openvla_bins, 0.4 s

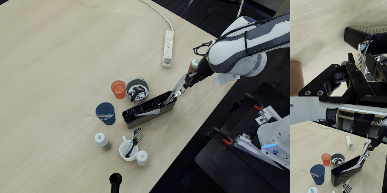R 190 -50 831, -39 51 77, -81 22 -55, 26. Camera 894, -1 -44 -90

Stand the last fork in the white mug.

128 129 129 128 128 128 76
